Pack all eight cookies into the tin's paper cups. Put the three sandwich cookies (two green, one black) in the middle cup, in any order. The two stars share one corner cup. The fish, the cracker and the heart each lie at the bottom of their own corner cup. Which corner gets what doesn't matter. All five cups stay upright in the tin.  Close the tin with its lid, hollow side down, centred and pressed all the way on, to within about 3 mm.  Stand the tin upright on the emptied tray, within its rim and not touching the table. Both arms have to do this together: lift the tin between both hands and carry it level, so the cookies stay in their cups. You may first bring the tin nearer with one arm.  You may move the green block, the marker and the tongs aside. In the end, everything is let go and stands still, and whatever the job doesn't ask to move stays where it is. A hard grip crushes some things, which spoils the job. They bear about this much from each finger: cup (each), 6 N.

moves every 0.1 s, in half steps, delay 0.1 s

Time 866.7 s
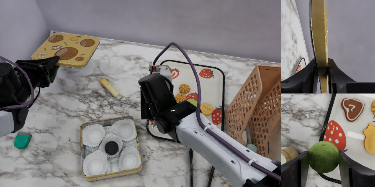C557 R512667341492571570600503508045 L433642373517520597502402520012

R437436450516498509490
R443432459516500509490
R440434457516498509490
R444436456517500511490
R437436452517498511490
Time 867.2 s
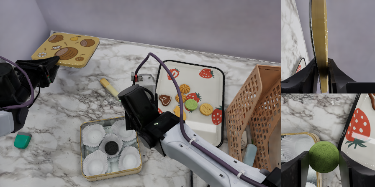C557 R500667332487570570599504514045 L433642373517520597502402520012

R447436458517500511490
R445436458515496511490
R443438459514494509490
R434440454514490509490
R445440462514492509490
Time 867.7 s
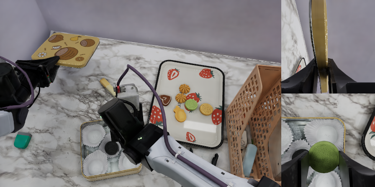C557 R489667323482570569598505521045 L433642373517520597502402520012

R449458470512494508490
R460472482509498506490
R463482487507500505490
R465488491507500503490
R471490496507500503490
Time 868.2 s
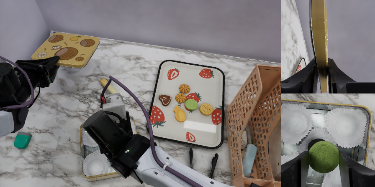C557 R481668317477570567596504528045 L433642373517520597502402520012

R480486502507502503490
R485480507507504505490
R485476507509504504490
R485476507509504504490
R485474507509504504490
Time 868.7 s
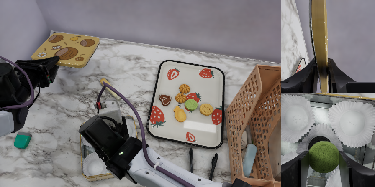C557 R480674315479573565596502529045 L433642373517520597502402520012

R483476508509504504490
R483472508509504506490
R483466508509504506490
R485462507510504508490
R483458508512504508490
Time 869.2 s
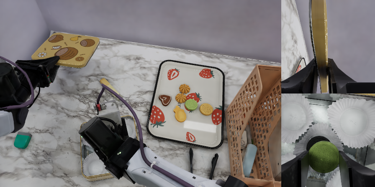C557 R480677315480574564596500529045 L433642373517520597502402520012

R485458507512504508490
R485458507512504508490
R485458507512504508490
R485458507510504508490
R487462509510504508490
R491466508507502507490
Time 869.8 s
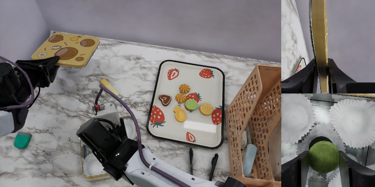C557 R479676315480573566596500528045 L433642373517520597502402520012

R497474507505502505490
R499478504
R496480503
R496482503
R498488500
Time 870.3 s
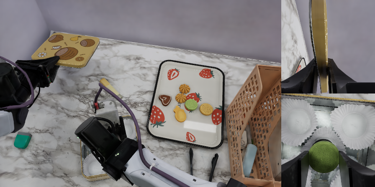C557 R478673316480571567596501527045 L433642373517520597502402520012

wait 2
R502506498
R502506498
R502506498
R502506500
R502506500
R502506498
R502506498
R502506500
R500520500497498496490
R500534500495498495490
R500544500494498493490
R500554502492498491490
R500558502492498491490
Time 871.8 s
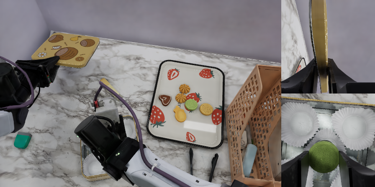C557 R478672316479570568596502527045 L433642373517520597502402520012

R500558502492498489490
R500548502494498493514
R498536502495498495507
R498530502495498495505
R500530502495498495500
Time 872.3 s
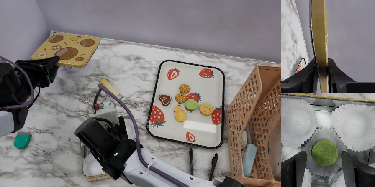C557 R478676316481572567596501527053 L433642373517520597502402520012

R500530502495498495500
R502532500495498495500
R502530500495498495500
R502490500500498502506
R502446500506498509506
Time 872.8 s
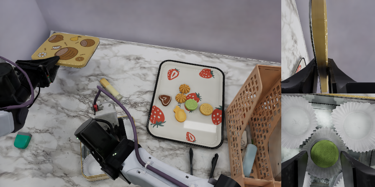C557 R477679316482573566596500527052 L433642373517520597502402520012

R519408514511504514505
R537378529516508519500
R558388545515510515500
R579418557510512508500
R585462556502510502500
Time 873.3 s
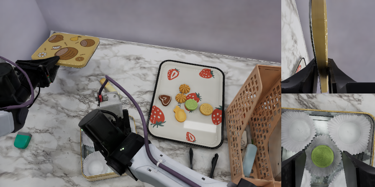C557 R481667321479568570597505524057 L433642373517520597502402520012

R584494550497506496500
R579500545497504495500
R574500544497502495500
R575500546497502495500
R575500548499502494500
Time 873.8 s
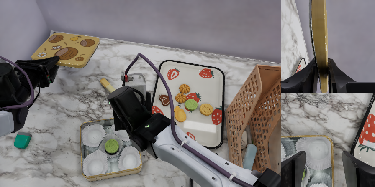C557 R496665334484568572599505516057 L433642373517520597502402520012

R573500548499502496500
R570500553499502496500
R568500555
R565500558500500498500
R565502558502500498500
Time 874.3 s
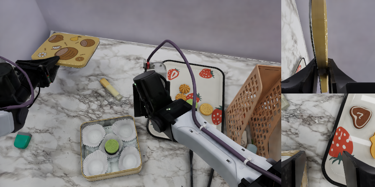C557 R511665344489569572599504511057 L433642373517520597502402520012

R565500560502502498500
R563500557
R563502559502500498500
R565508558
R564512556501500496500
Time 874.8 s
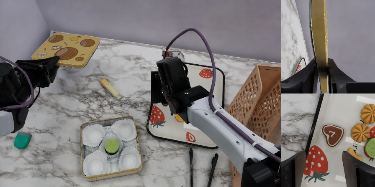C557 R524666356493569572600503507057 L433642373517520597502402520012

R562520555
R562524555499498496500
R555524552
R541514539
R532514528500498498500
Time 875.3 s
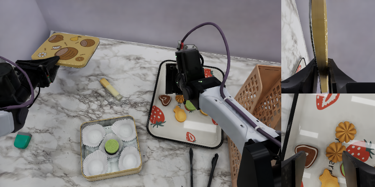C557 R537671367496569572600502504057 L433642373517520597502402520012

R526510525502500498500
R522510526
R523514522500502500500
R520512518
R522506518
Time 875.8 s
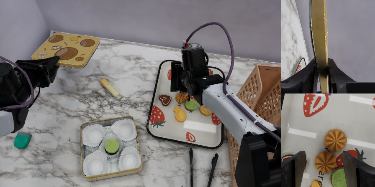C557 R541675371497570571600501502057 L433642373517520597502402520012

R519504514502502500500
R515502513
R513504516
R513504516502500500500
R513502512
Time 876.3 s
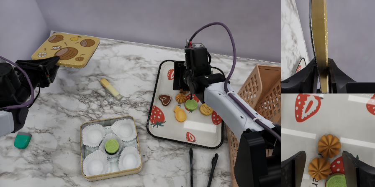C557 R544677374499570571600501500057 L433642373517520597502402520012

R509498506
R505494505
R503494505
R503494505
R503492505
R503494504
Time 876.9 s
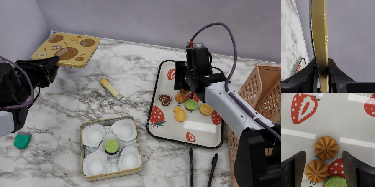C557 R545677375499570571600501500057 L433642373517520597502402520012

R503496504
R502496502
hold
hold
hold
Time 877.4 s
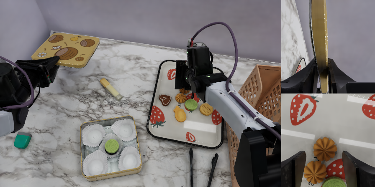C557 R546677375499570572600501500057 L433642373517520597502402520012

hold
R500516500
R500528502
R500540500
R501544496
R502554491493500497500
R504556489491500496500
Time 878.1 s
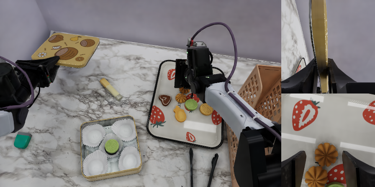C557 R545677377499567574600502500057 L433642373517520597502402520012

R504554489491500496500
R503554487489500498500
R502550487489500498500
R502548489489500498500
R502542489491502498500
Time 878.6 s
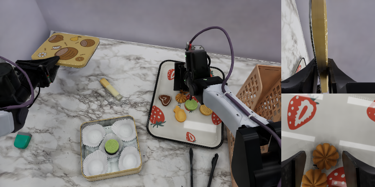C557 R545682377499569573600501501057 L433642373517520597502402520012

R502532491494502499500
R501522494
R501516494
R501516494
R500516492
R500516492
R500516492
R500516492
R501514494
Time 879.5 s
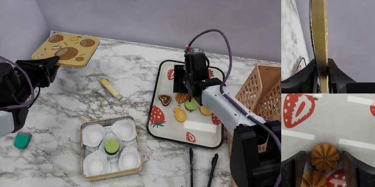C557 R546685377499570572600500501057 L433642373517520597502402520012

R501512496
R501506496
R501506496
R501506496
R501506496
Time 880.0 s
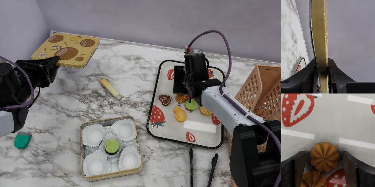C557 R546686376499570571600500501057 L433642373517520597502402520012

R501506496
R503506495
R503506495
R501506496
R501506496
R501506496
R501508496
R501510496
R501510496496500499474
R501510496496500499474
R499510496496498499481
R499510496496498499489
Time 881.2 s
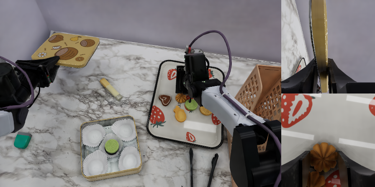C557 R546686377500570572600500499042 L433642373517520597502402520012

R497510496496498499489
R497510495496498499489
R499486496500498500490
R501464496502498502490
R501444494507498503490
R499422494511498502490
R484384473508512511490
R470346455509524516490
R475348466511524516490
R475358487519516512490
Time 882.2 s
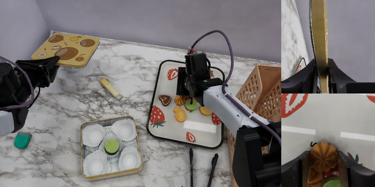C557 R546683371503574567600503493042 L433642373517520597502402520012

R458358474519520514490
R447358450514528518490
R454366456515524515490
R445368450515522513490
R451386449515522511490
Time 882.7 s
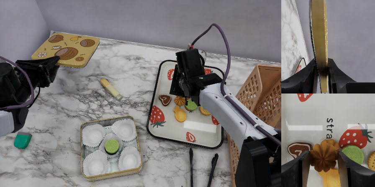C557 R538672363505576565598508482042 L433642373517520597502402520012

R452408436508526511490
R463422450508520509490
R459422449510520508490
R459420447511520506490
R452418436511522506490
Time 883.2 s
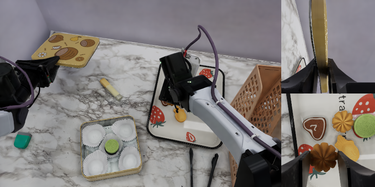C557 R530670352510580560595510472042 L433642373517520597502402520012

R459414451513518505490
R457416450513518505490
R461420447513518503490
R457422437513520503490
R462420453517516505490
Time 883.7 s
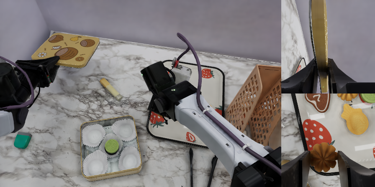C557 R522669340515583554593507463042 L433642373517520597502402520012

R459418451519514504490
R463420448519516502490
R457426437516516501490
R463428450516514501490
R461428449518512500490
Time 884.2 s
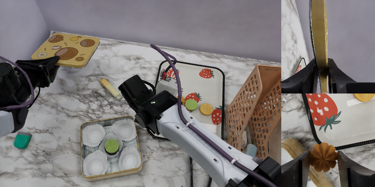C557 R512668328520583552591504458042 L433642373517520597502402520012

R463424450521512502490
R454422446523512501490
R459422457523510503490
R457424458521500504490
R457428458520494506490
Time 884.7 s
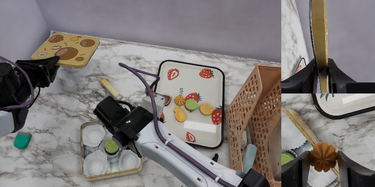C557 R504668315525583551590500455042 L433642373517520597502402520012

R451432451519486504490
R460434463518488507490
R469452468515488503490
R482466479512492500490
R487476484510494498490
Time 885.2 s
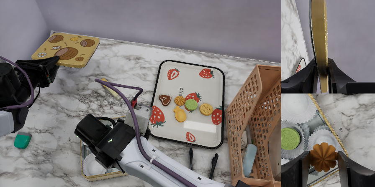C557 R496669306522582552593499462042 L433642373517520597502402520012

R483476487512494498490
R486486493510496498490
R492494500509498496490
R496498503507498494490
R497498505507498494490
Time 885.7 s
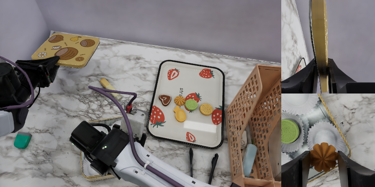C557 R494671303522582552594497465042 L433642373517520597502402520012

R497492505509498496490
R495486507510498498490
R495486507510498498490
R493486507510498498490
R493482507510498498490
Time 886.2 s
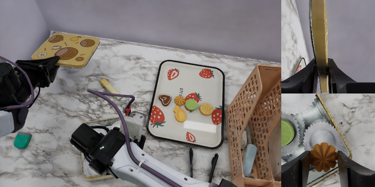C557 R494675303525583550593493465042 L433642373517520597502402520012

R493476507512498500490
R491468508513498502490
R491464508513498503490
R491464508513498502490
R491466508513498503490
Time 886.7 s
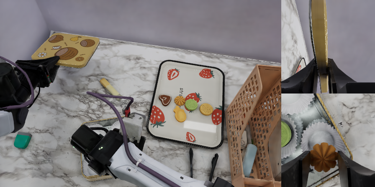C557 R494677303526583550593491465042 L433642373517520597502402520012

R491468508511498504490
R494470509509500504490
R494472509507500507490
R493474507506500507490
R493478506504500507490
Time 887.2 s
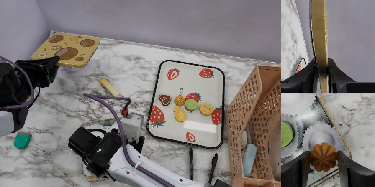C557 R494675303527580553594491466042 L433642373517520597502402520012

R495488503
R496500503
R498506500
R500508500
R500508500
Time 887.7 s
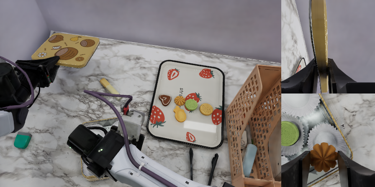C557 R493672304524580555594495466042 L433642373517520597502402520012

R500508500
R502508500
R502508500
R502508498
R502508498
R502508498
R504522497495500495490
R505536497494498491490
R505546497492498489490
R505554497491498487490
R505552497491498487490
R506542499492498491490
R504528499494498493514
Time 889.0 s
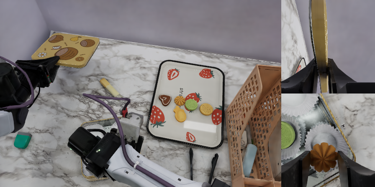C557 R494677304527580553594491466042 L433642373517520597502402520012

R502520500495498495507
R502518498495498495505
R504518499495498495500
R504518497495498495500
R504518497495498495500
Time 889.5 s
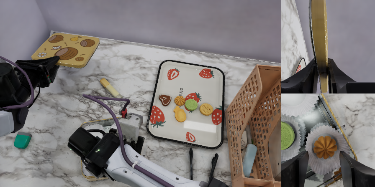C557 R493677304527580553594491466049 L433642373517520597502402520012

R502516498495498497500
R504484497500500502500
R503452495506500509500
R518422509509504514509
R535394523514510520509
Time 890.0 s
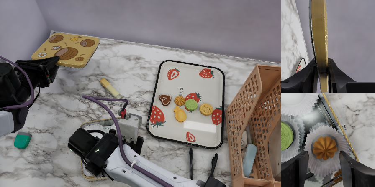C557 R493678304528581553594490467050 L433642373517520597502402520012

R555398542513506522506
R572420555510498520500
R570454551505492515500
R560480553502482512500
R548488556504474511500
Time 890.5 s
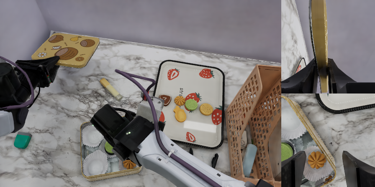C557 R505666313522581555593500463057 L433642373517520597502402520012

R546488558507470513500
R545480562513466514500
R547470572519464512500
R543468571521462512500
R541472571524460509500
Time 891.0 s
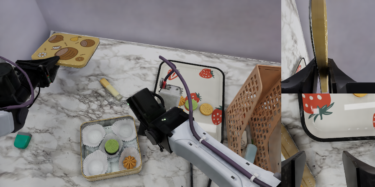C557 R518669324512582556597502476057 L433642373517520597502402520012

R541478571526458507500
R533478563527460505500
R534482567529460500500
R530482565529462500500
R527480562529466500500
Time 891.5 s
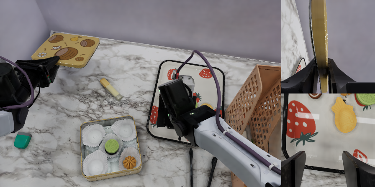C557 R530673335501578562600503495057 L433642373517520597502402520012

R521488553523478501500
R517496543515488501500
R511504536511496502500
R508514529
R506510529505500503500
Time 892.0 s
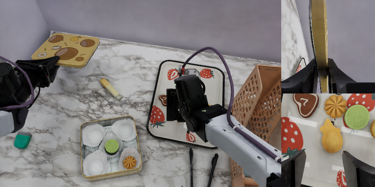C557 R536674342497574567600501504057 L433642373517520597502402520012

R504498530507502505500
R504490532509502506500
R502488530509502506500
R502488530509502506500
R500490531509502506500
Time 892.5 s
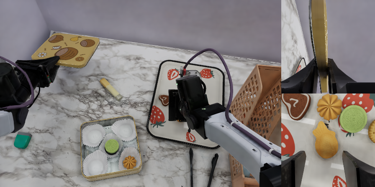C557 R538678344498576565600500503057 L433642373517520597502402520012

R497486525509500506500
R494484522509500506500
R492480520509500506500
R492478520509500506500
R492480520509500506500
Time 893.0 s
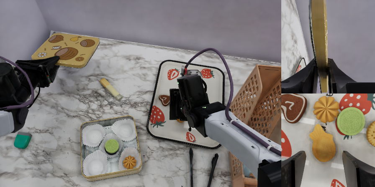C557 R539679345499576565600500502057 L433642373517520597502402520012

R491482518509500506500
R493484516509500504500
R495488513507500505500
R496490509
R499492504
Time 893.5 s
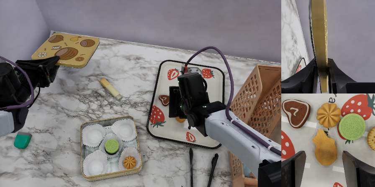C557 R538677347497574567600502502057 L433642373517520597502402520012

R498494502
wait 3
R502514498498500498500
R502528498495500497500
R504538497493500497500
R503538495493500497500
R505540495491500498500
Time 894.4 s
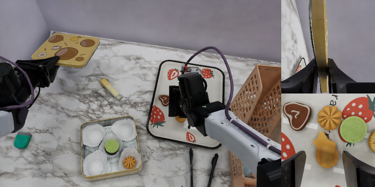C557 R538678348497574567600502502057 L433642373517520597502402520012

R503534495493500497500
R503534495493500497500
R503534495493500497500
R503534495491500498500
R503534495491500498500
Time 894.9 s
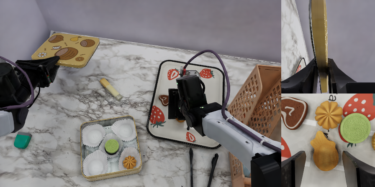C557 R538683347498576565600501502057 L433642373517520597502402520012

R504530497493500497500
R505524495493500497500
R505518493
R503514495
R503514495
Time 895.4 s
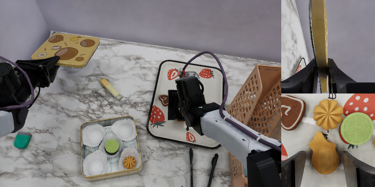C557 R538685347498577564600501502057 L433642373517520597502402520012

R503514493
R505514493
R503512493
R503508493
R503506493
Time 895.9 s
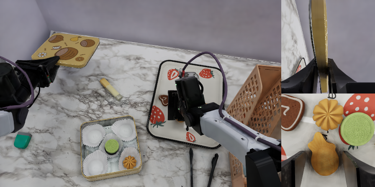C557 R539686347498577563600501502057 L433642373517520597502402520012

R503504493
R501502496
R501502496
R501502496
R501502496
R501502496
R501502496
R501502496
R501502496
R501502496
R501502496
R501502496500500498472
R501502496500500498472
R501502496500500500480
